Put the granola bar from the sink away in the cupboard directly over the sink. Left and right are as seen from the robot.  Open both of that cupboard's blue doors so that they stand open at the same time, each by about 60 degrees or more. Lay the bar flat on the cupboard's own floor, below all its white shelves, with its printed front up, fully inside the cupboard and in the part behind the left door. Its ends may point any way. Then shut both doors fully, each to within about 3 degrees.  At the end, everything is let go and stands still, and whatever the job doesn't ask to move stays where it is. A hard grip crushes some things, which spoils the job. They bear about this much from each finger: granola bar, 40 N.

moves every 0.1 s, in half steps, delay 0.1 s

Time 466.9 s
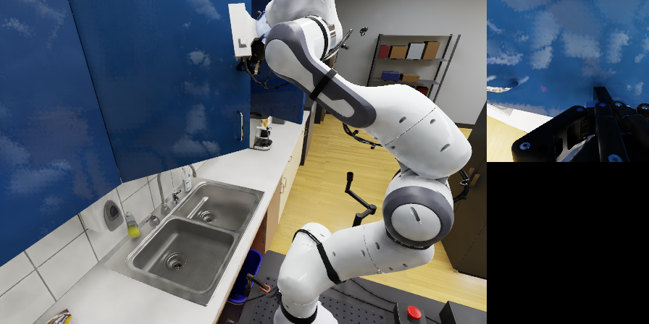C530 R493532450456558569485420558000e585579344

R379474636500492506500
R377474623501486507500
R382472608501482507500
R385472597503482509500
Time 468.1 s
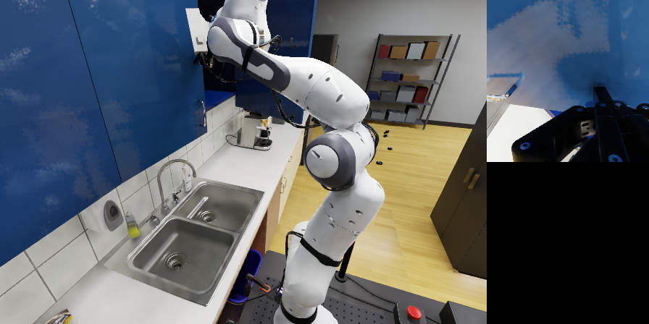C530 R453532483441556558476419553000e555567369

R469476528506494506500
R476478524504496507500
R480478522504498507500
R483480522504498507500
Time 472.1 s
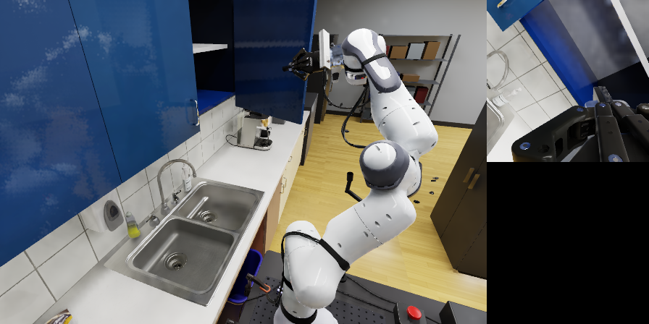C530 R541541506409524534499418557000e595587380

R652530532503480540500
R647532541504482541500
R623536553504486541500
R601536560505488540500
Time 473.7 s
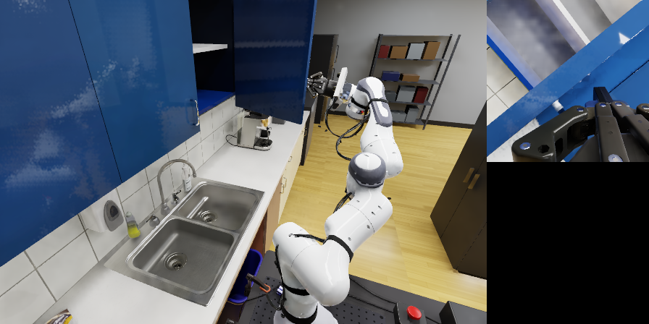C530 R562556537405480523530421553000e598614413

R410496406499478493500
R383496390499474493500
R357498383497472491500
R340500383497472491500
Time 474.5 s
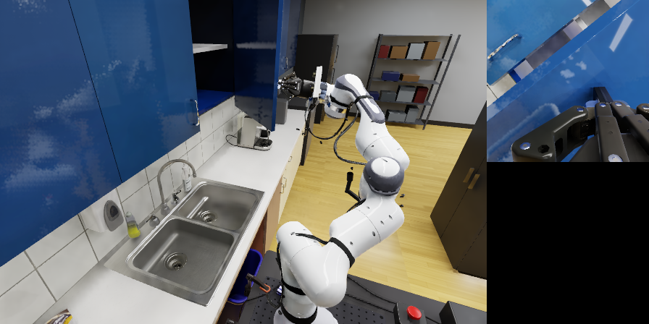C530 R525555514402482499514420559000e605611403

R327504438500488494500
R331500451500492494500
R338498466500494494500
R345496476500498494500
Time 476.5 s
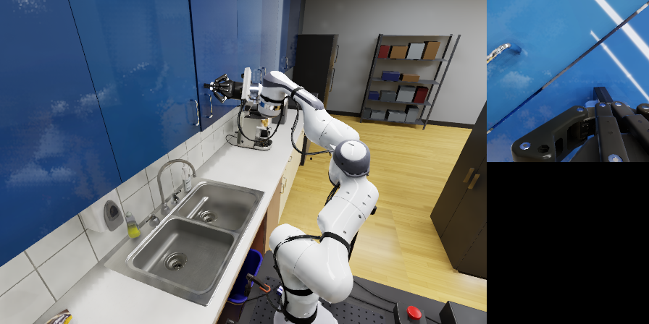C530 R456557508401485494509421560000e584603418

R493488504
R494488503
R494488503
R494490500
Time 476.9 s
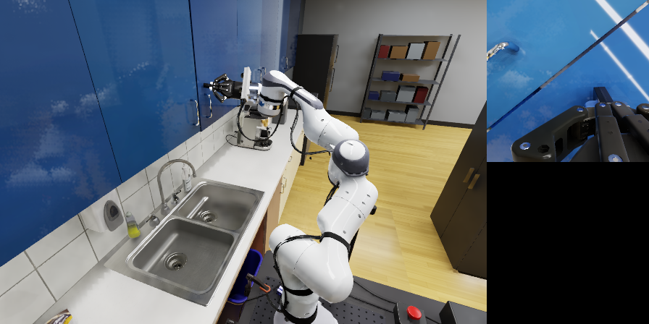C530 R455557508401485494509420560000e583603418

R496492499
R497496500
hold
hold
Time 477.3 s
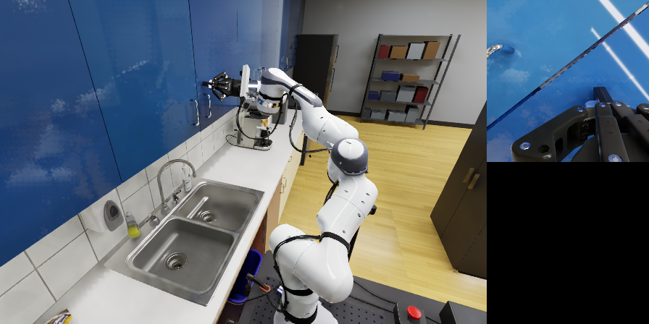C530 R454555508401486495508420559000e582601417

R501504499
R503502497
R501502496
R501500496
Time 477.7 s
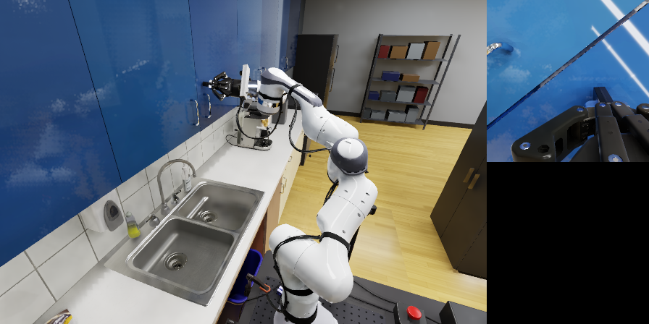C530 R454555509401487496508420560000e582601417

R501500496
R501500496
R501500496
R503500497
R524504499500500503540
R547506499500500503540
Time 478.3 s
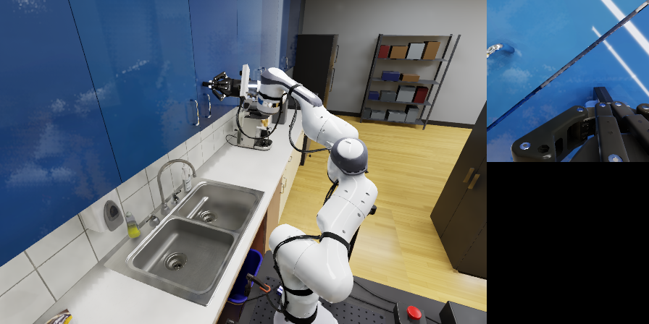C530 R454555509401487495508420560001e582601417

R585512501501500501540
R616516498501500501540
R630520495501500501540
R633522490501500501540
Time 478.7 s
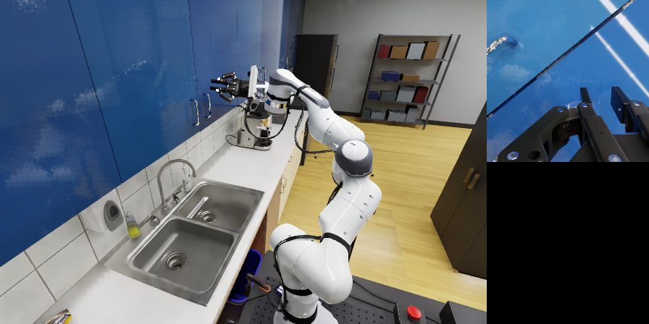C530 R463556511401487496508420560028e585602416

R610520484501498501540
R588518484503498500540
R550512482503498500534
R520508483501500499526
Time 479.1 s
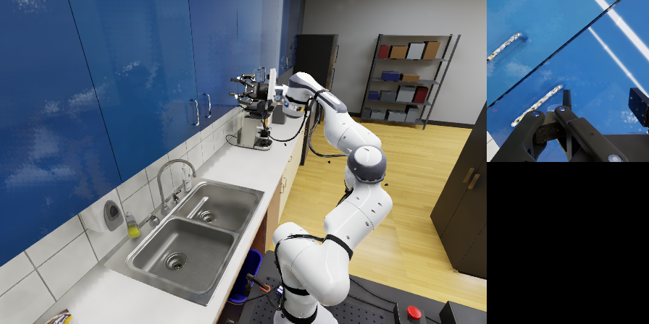C530 R483559512401485496509421560066e594605410

R502506482503500497517
R494504483503500497509
R497504486
R499504487
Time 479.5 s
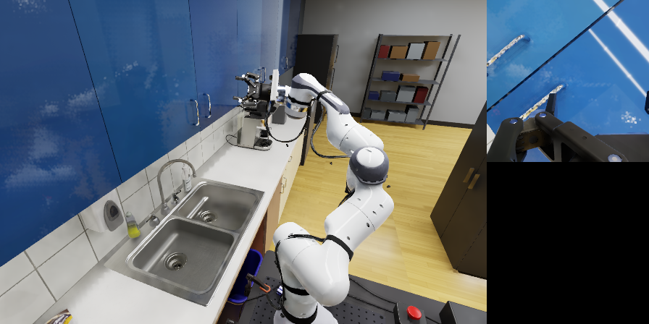C530 R484559511401485495509421560087e596605409

R501504490
R503502494
hold
hold
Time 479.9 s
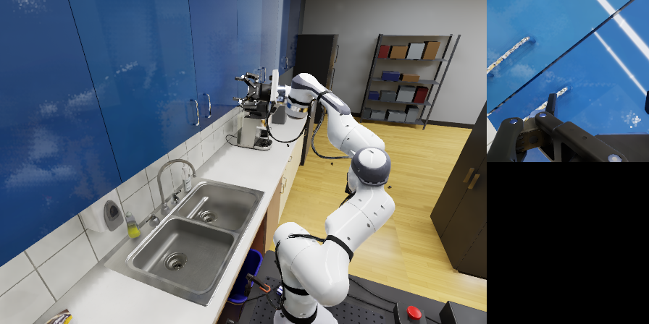C530 R484560509401486495508420559087e596606409

R499500504
R497500506
R497500503
hold
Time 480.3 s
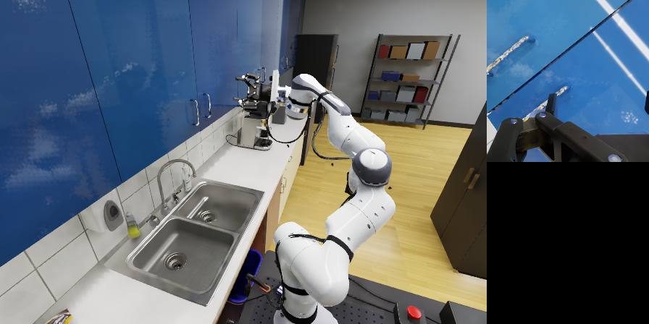C530 R484560509401486496509420560087e597606408

hold
hold
hold
hold
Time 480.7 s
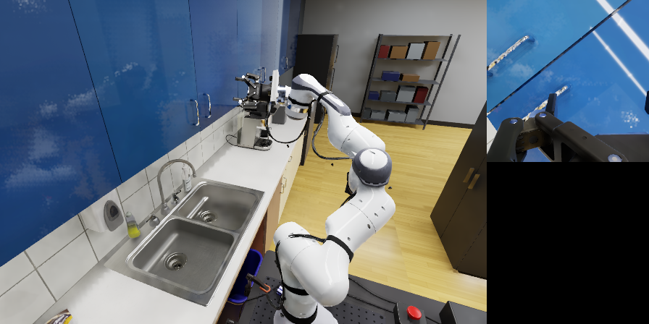C530 R484560509401486496509420560087e597606408

hold
hold
hold
hold
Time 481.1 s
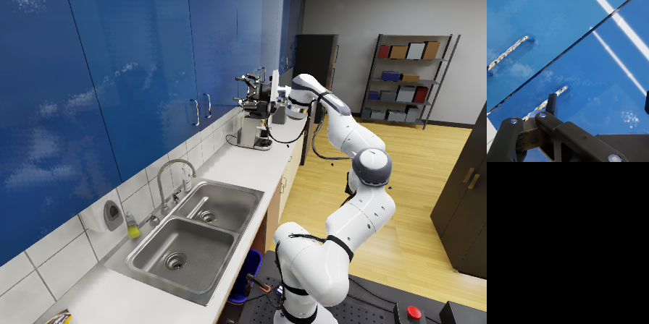C530 R484560509401486496509420560087e597606408

hold
hold
hold
hold
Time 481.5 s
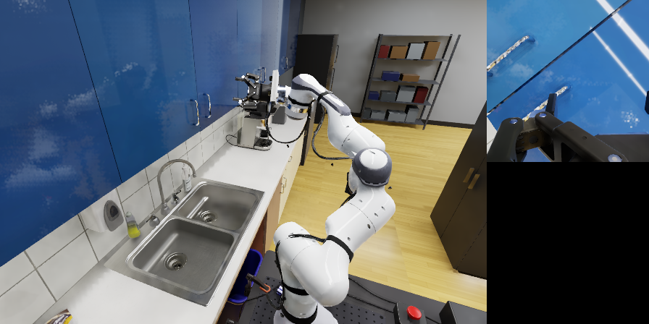C530 R484560509401486496509420560087e597606408

done
